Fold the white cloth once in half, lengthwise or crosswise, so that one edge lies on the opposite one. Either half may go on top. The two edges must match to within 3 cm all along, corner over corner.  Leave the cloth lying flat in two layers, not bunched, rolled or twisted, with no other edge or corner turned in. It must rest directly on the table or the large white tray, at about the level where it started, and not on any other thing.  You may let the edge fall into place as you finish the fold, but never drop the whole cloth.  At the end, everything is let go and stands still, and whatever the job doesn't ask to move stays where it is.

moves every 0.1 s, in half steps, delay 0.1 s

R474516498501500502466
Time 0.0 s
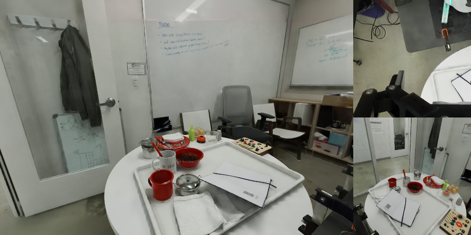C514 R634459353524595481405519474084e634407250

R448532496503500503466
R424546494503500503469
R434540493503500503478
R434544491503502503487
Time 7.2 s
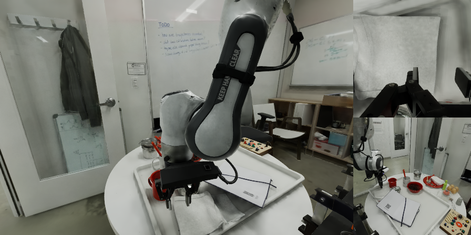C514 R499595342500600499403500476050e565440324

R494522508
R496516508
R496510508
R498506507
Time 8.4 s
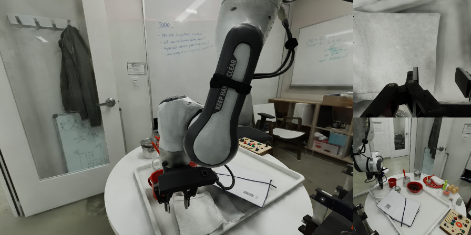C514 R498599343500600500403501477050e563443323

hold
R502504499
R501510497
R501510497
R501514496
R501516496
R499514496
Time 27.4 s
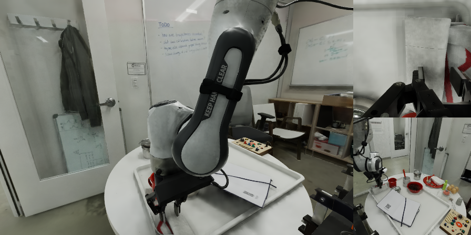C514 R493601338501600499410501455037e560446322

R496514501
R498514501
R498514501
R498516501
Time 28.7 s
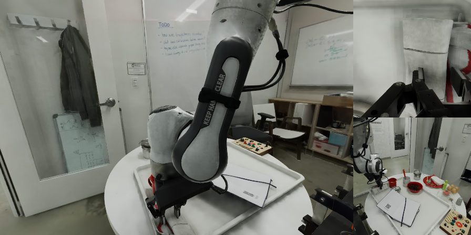C514 R493604338501600500411501455035e559449322

R501500497500500500467
R501502496500500500476
R504506492499500498482
R506508494497500499484
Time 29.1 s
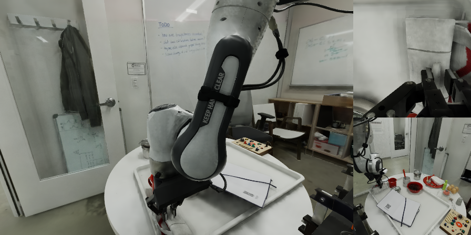C514 R492603339500600501410501456016e559448321

R506508494497500499485
R508508493497500499485
R508508493
R508508493
R508508493
R508508493
R503470490
R497434486
R492392484
R493358479497500497486
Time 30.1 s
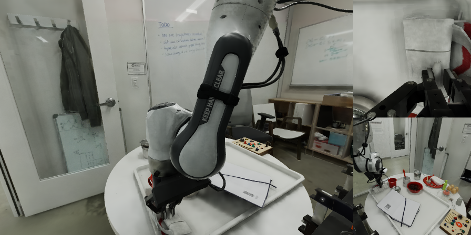C514 R490601339500600501411500455012e559446321

R497334478497502497490
R505324477497502497491
R513326477495502497491
R520332478495500497491
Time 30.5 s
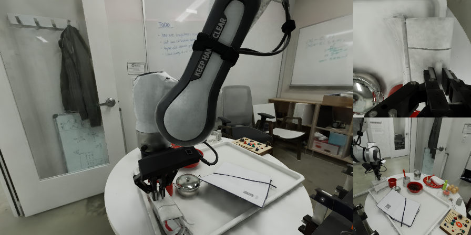C514 R485581338500600502410501456010e565435317

R526354478494500496491
R528374482494498496491
R530416483495498497491
R529450486493498498491
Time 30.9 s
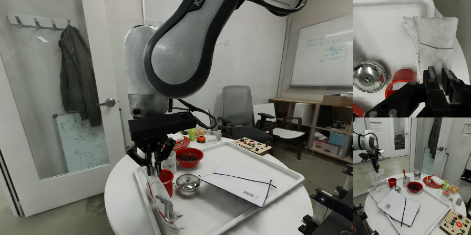C514 R484561337500600503410501457010e573424312

R529476486493496498491
R527488487493496498491
R523488488493496498491
R519486487493498498491
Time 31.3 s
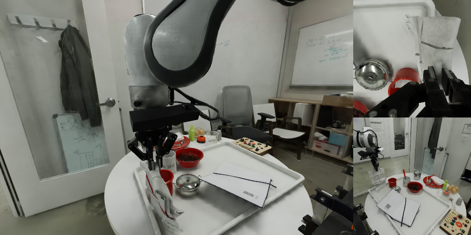C514 R485558336501600502410502457010e575421311

R514484491
R511484494
R508490497
R504496499
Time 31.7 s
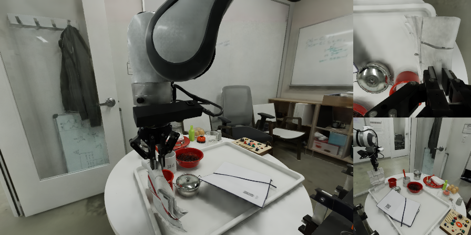C514 R487557335501600500410501456010e576420311

hold
hold
R498504501
R496502501
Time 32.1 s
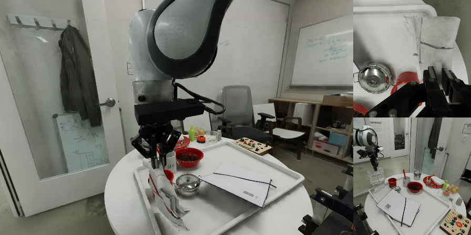C514 R488556335501600500410501456010e577419311

R496502501
R496502501
R496502501
R496502501
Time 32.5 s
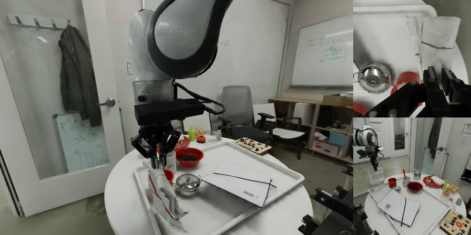C514 R488556335501600500410501456010e577419311

R496502501
R496502501
R496502501
R496502501
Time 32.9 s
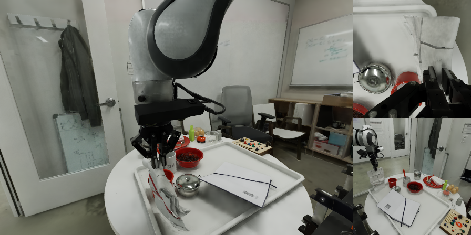C514 R488556335501600500410501456010e577419311

R496502501
R496502501
R496502501
R496502501
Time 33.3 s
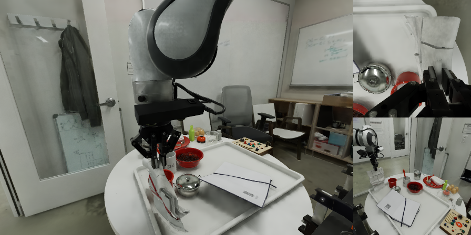C514 R488556335501600500410501456010e577419311

hold
R521520512501500502491
R543536521
R558546529501498504491
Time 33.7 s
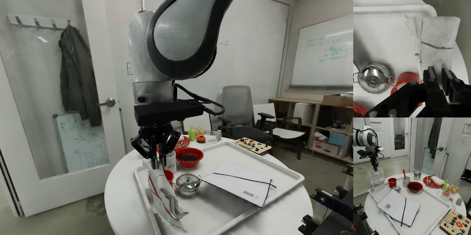C514 R488557336502600499410501456010e577420312

R574552536502498506491
R581552538504496505491
R577546535504496505491
R577548533503494503491
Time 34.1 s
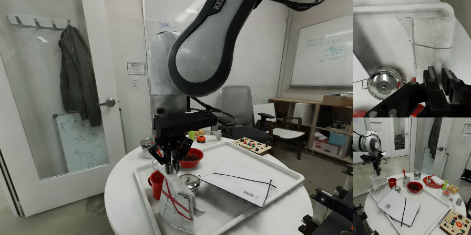C514 R497565341501600498410500457010e578421315

R574552532503494503491
R567550528505494503491
R555564524506494504491
R544576517504494505491
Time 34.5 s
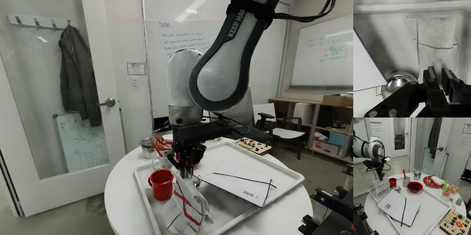C514 R507573346501600499410501457010e578422318

R533572510503494503491
R516580503503494503491
R502586499503494503491
R493566498503496503491
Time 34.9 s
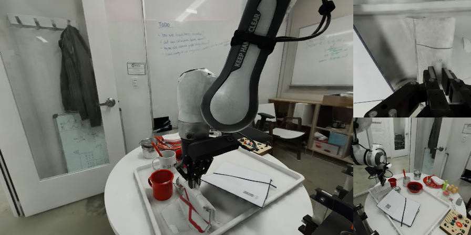C514 R513584347501600498410500457010e575428322

R471566491505496503491
R454566484505496503491
R435558476505496503491
R421550468505498503491
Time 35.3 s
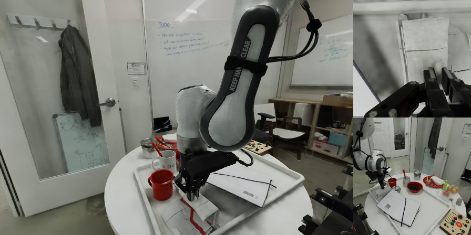C514 R510593345501600498410500456010e569435324

R418546469506498504491
R420542470
R435540478
R448540484
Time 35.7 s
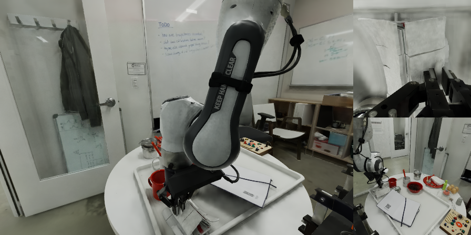C514 R498599339499600499411499455010e562442322

R470530493
R485518501
R495508504503502497521
R501502504503502497521
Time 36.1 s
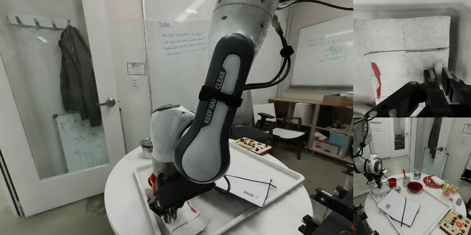C514 R493604337499600499411498455010e559447321

R503500503503500497520
R504500501503500497512
R504500499
hold
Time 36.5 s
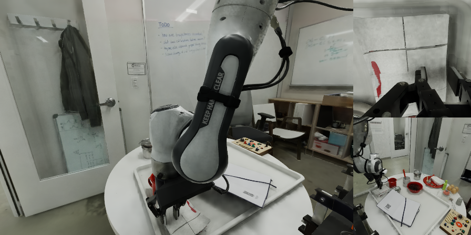C514 R493604338499600500411499455031e558448320

hold
hold
R503498503
R501498504
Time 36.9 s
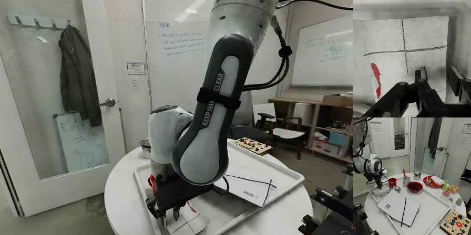C514 R493604338500600500410500455031e558448319

hold
hold
R500470500500500500540
R502444499498500501540
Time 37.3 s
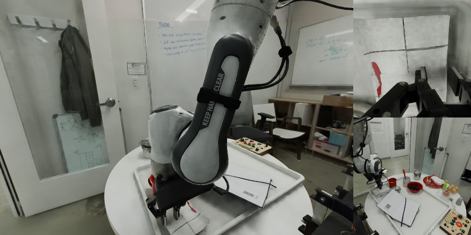C514 R493604338500600501411500455032e558447319

R502406499498500501540
R507378496498500501540
R516362492496500501534
R526358489496500501526
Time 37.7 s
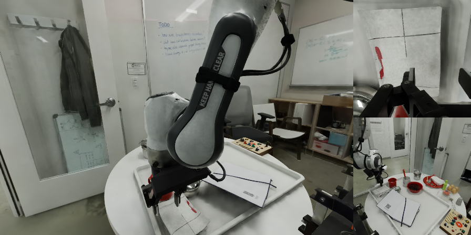C514 R491593340500600502411501455063e561441318

R534362488496500501517
R540370488494500500509
R535408486494498500500
R528446484494498502500
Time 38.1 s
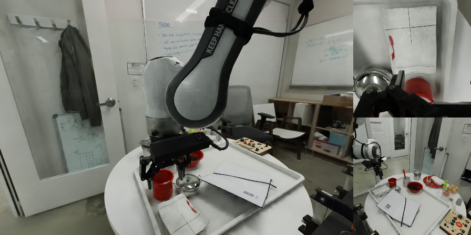C514 R492574341500600503410502456084e570428315

R521478482494498502500
R517496482494498502500
R511500483492498503500
R508498485492498503500
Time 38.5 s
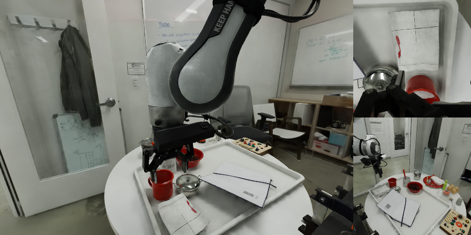C514 R495570341501600503410502456084e573424314

R503494490495498504500
R501494496
R499494498
R497496499
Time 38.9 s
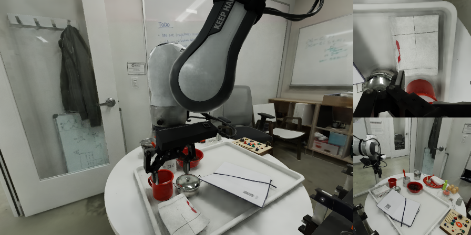C514 R496570339501600500410500456084e574423314

hold
hold
hold
hold
